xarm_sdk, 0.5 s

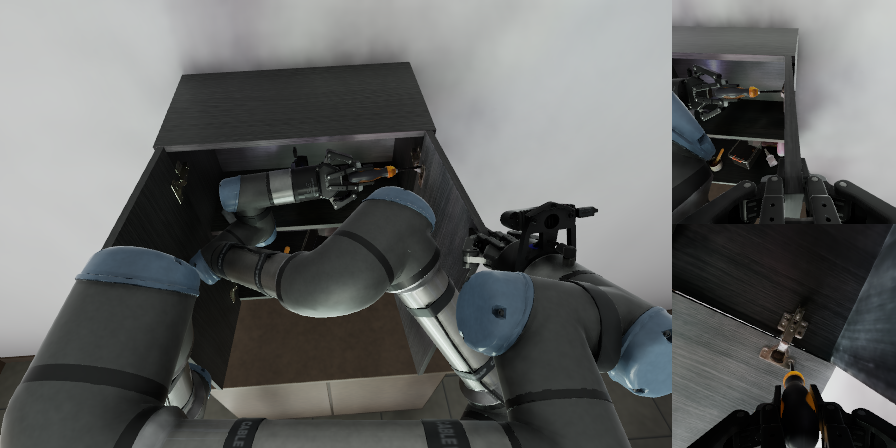R 542 -149 602, 8 -100 3, 43 7 90, 31. L 308 -305 670, 85 8 -53, 9 -100 0, 17. Camera -44 -53 1156, 63 -2 -78, -6 -100 -3
right.set_servo_cartesian([542.5, -148.6, 601.8, 88.0, 25.6, 4.0])
right.set_gripper_position(298)
left.set_servo_cartesian([308.4, -304.7, 669.8, 180.0, -58.2, 5.5])
left.set_gripper_position(161)

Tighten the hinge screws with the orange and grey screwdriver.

right.set_servo_cartesian([555.1, -132.9, 585.8, 80.7, 80.2, -0.5])
right.set_gripper_position(126)
left.set_servo_cartesian([308.4, -304.8, 669.9, 180.1, -58.2, 5.4])
left.set_gripper_position(41)
